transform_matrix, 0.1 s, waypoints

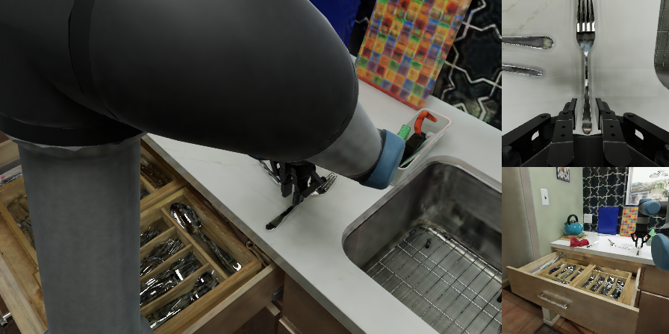R 390 -304 57, -1 1 -100, -94 -33 0, 22. Camera -130 -3 716, 66 -27 -70, -38 -92 0
matrix: 0.333 -0.943 -0.006 0.390 -0.943 -0.333 0.010 -0.304 -0.012 0.002 -1.000 0.057; gripper: 0.022

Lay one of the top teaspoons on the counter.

matrix: 0.320 -0.947 -0.033 0.391 -0.943 -0.322 0.089 -0.196 -0.095 0.002 -0.995 0.067
